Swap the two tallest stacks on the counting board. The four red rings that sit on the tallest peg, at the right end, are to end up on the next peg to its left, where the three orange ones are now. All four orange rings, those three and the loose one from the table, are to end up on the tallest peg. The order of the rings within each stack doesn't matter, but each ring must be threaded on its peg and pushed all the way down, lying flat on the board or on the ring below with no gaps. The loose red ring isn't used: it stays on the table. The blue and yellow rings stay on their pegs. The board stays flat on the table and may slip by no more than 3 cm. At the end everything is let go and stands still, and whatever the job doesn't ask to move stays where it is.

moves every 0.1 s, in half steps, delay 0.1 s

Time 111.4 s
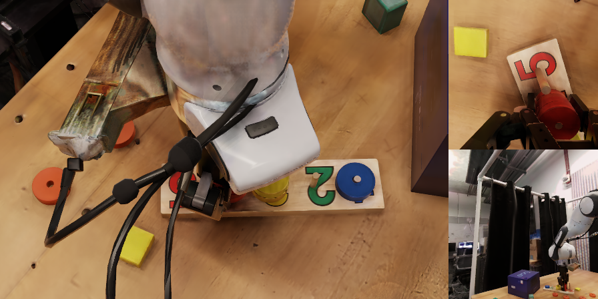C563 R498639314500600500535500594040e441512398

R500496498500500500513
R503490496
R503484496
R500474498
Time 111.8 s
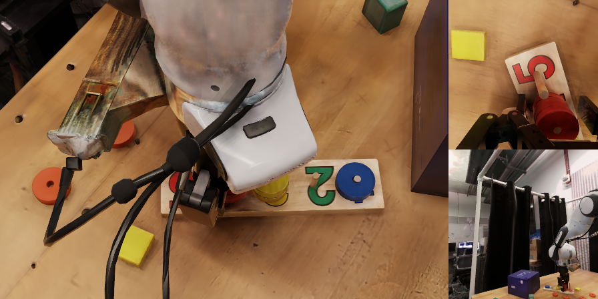C563 R498639315500600500535500594056e441511398

R500468500
R498458500
R498450500
R496442499
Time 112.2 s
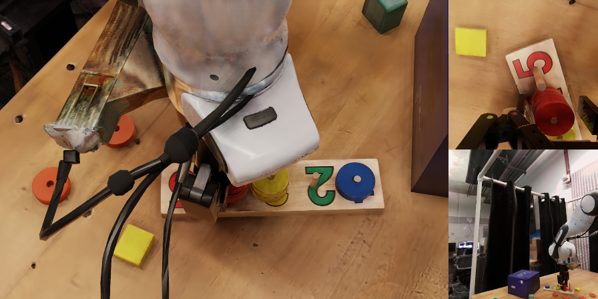C563 R499636315501600500535499594056e439510399

R494434497
R494440501
R491448505
R488462525497500506500
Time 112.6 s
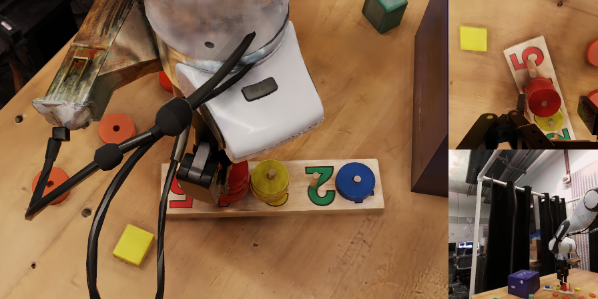C563 R499628316503600502535498594056e436507402

R484474544495500507500
R480484558495500507500
R477488563495502507500
R474494567493504505500
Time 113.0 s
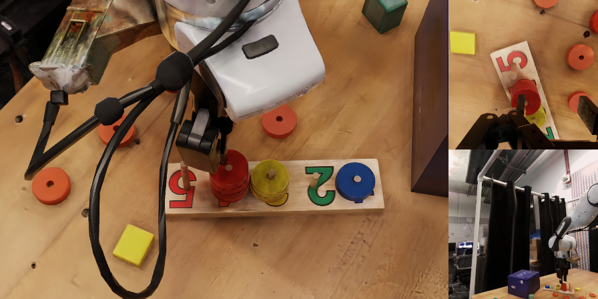C563 R499625323502600503533497594056e433504405

R474500569493504505500
R475518563492504503500
R478532553492504503500
R484538530492502503500
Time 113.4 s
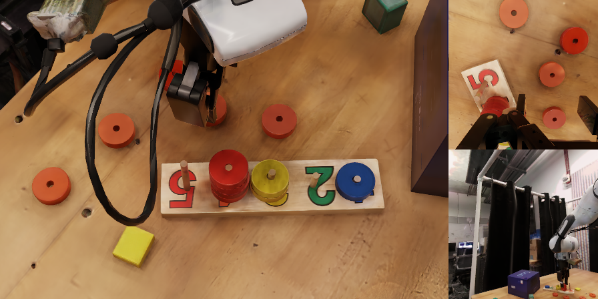C563 R496627334501600503533497594056e429501410

R490538513492502503500
R496522497492504503500
R500510488492504503500
R504504484493504503500
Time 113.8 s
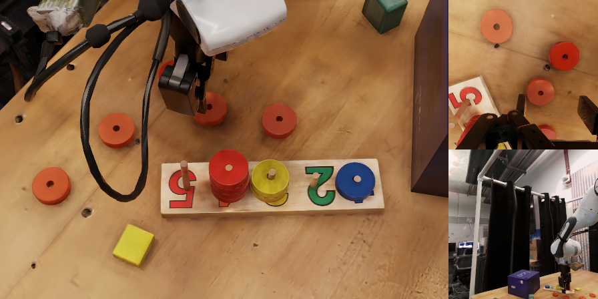C563 R494632339501600503533497594056e428501411

R505500482493504503500
R505500482493504503500
R505500482493504503500
R504500484493502503500
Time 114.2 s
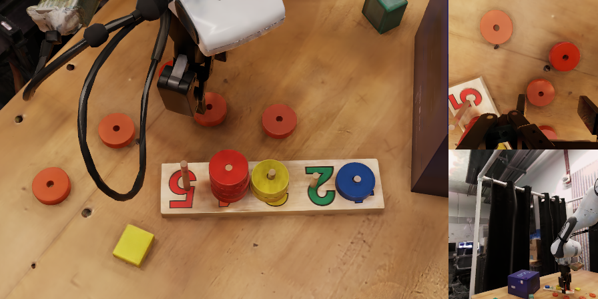C563 R494632338501600502534498594056e428501411

R506502487
R505502491
R503502492
R501502494
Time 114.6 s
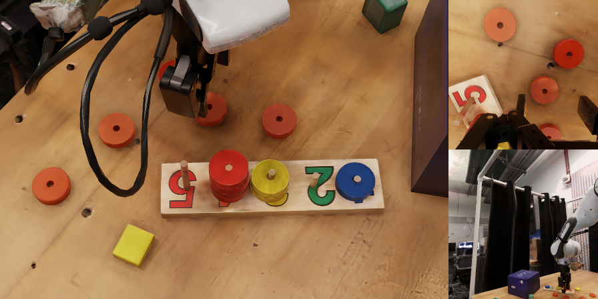C563 R494632337500600500535500594056e429501411

R501502496
hold
hold
hold
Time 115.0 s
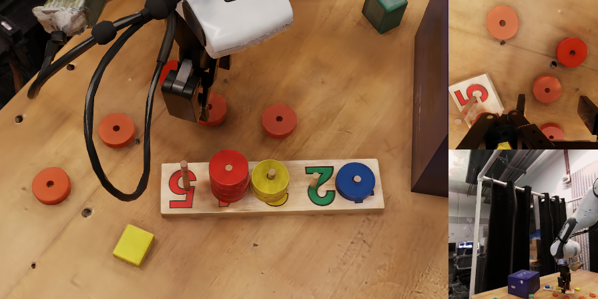C563 R494632336499600500535500594056e430501410

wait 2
R498504502
R498510502
R498524502
R498534500
R498536502
R500534502
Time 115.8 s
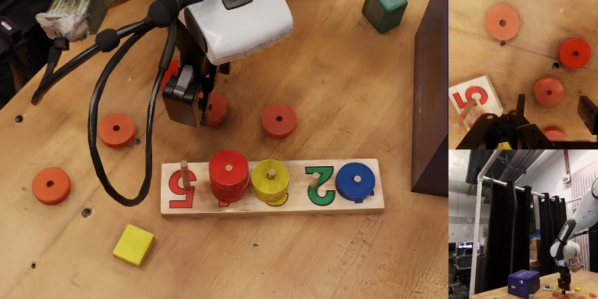C563 R494635336499600499535501594056e431502410

R499530504
R501526506
R501522506
R503518507
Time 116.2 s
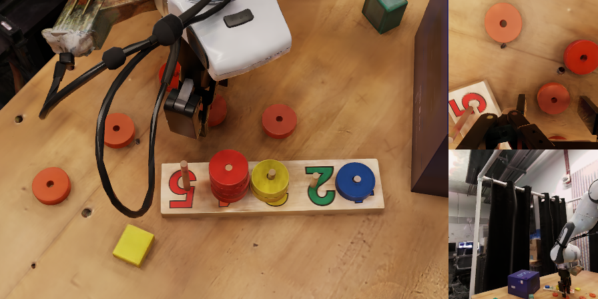C563 R494639336498600499534502594056e433503408

R503514508503500496494
R503512508503500494494
R503510508503500494492
R503508510503500494500
